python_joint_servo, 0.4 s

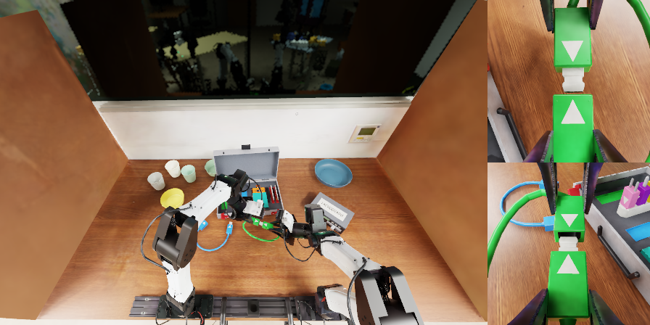R joints 7 73 26 -1 -54 -43, 257 -80 120, 30 85 -43, 95 -32 1, 24. L joints -28 106 85 -63 30 81, 287 5 130, -17 -49 -85, -94 33 0, 24. Camera -75 20 878, 68 2 -74, 1 -100 -2
right.servo_j([0.114, 1.271, 0.458, -0.010, -0.938, -0.746])
right.gripper.move(0.024)
left.servo_j([-0.490, 1.855, 1.491, -1.101, 0.530, 1.410])
left.gripper.move(0.024)

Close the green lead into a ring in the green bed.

right.servo_j([0.138, 1.282, 0.459, 0.026, -0.920, -0.716])
right.gripper.move(0.000)
left.gripper.move(0.000)
